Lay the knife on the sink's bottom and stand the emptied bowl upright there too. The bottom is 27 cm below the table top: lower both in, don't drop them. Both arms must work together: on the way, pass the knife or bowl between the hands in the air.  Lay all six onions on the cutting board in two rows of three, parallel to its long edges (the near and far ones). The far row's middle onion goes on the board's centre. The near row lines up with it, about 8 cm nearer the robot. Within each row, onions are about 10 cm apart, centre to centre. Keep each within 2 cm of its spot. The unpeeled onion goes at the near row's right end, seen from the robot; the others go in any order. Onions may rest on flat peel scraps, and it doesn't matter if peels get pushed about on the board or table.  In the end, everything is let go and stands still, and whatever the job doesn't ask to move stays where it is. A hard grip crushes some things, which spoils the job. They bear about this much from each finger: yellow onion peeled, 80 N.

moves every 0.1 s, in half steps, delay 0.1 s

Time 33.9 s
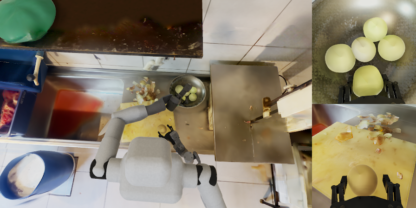C572 R517805304444534575580500560072e584753186 L549811361536583542576501434060e452744306

R592468507546518474500 L470380452504540497490
R593490521552520471500 L464394431505556503490
R597504534545528464500 L440440419505560503490
R598502542540532459500 L417476417506556501490
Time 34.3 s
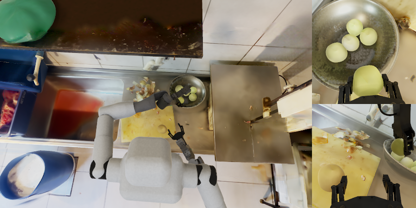C572 R538799308463513592583461539072e582748181 L541790347550583527546501411060e432735309

R588492544527536455500 L401518415503550504490e380442484
R581492545512540453500 L404528421502546502490e390442476
R563486538506538461500 L415534439502536502490
R550484532503532467500 L431536451502528500490
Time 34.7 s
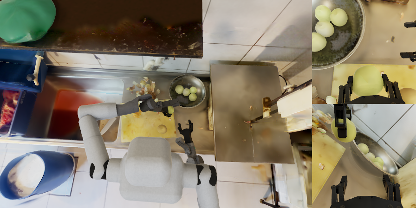C572 R553798315488509599573434515072e573752181 L524795332555583512518502402060e414727307

R530488521501520480500 L453536463502522500490
R517490515502512488500 L463538474500516500490
R507494507501506494500 L482542487500508500490
R500496502 L491550497
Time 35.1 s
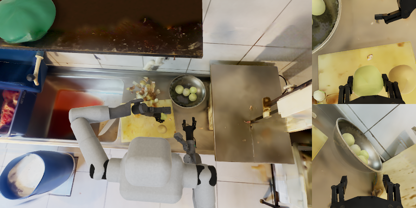C572 R559796319503509600564423505072e568755181 L515804325556583504503503400060e405725303

L498546500
L500538500
L503518504502500500514
L503504504502500500513
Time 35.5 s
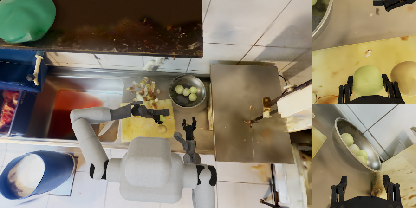C572 R559796319503509600564423505072e567755181 L514812324556583504503503400060e405728302

L503496506502500498512
L503496506
L501498504
L501498504
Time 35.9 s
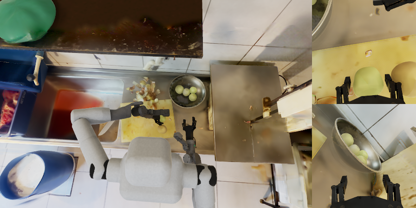C572 R559796319503509600564423505072e567755181 L514812324556583504503503400072e405728302

L501498504
L501498504
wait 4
L492474499
L486448498
L508426533
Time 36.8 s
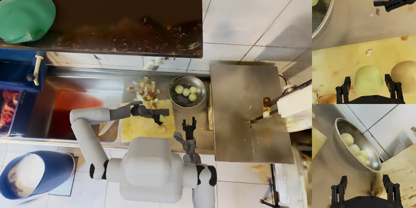C572 R559796319503509600564423505072e567755181 L513807324556583504504503400072e406726303

L531418564
L559434598
L573456607504498499500
L576476615506496499500e592504539
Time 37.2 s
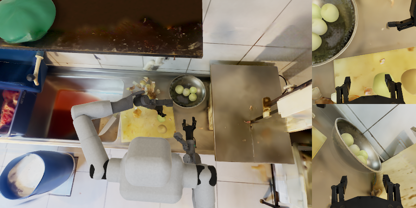C572 R559796319503509600564423505072e567755181 L521796338556583504503503400072e412721307

L572482618510496498500e594508531
L563498619515496495500
L555508623521498494500
L540528607519498495500
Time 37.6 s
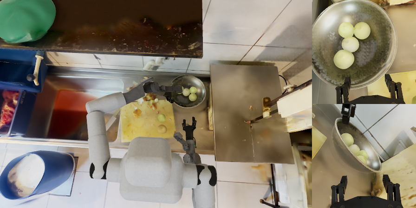C572 R559796319503509600564423505072e567755181 L536793365559579515505515401072e431722313

L533538590517498495500
L523544551508498499500
L519542517
L512526500
